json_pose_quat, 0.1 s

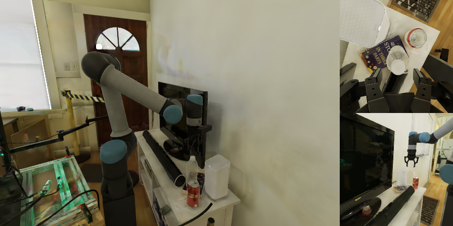R 394 -61 257, 0 0 -100, -94 -34 0, 54. Camera -44 -722 676, 40 88 -25, 91 -42 0
{"arm": {"position": [0.394, -0.061, 0.257], "rotation": [0.001, 0.819, -0.573, 0.001], "gripper": 0.054}}

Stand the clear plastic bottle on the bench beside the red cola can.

{"arm": {"position": [0.394, -0.060, 0.227], "rotation": [0.002, 0.819, -0.574, -0.001]}}
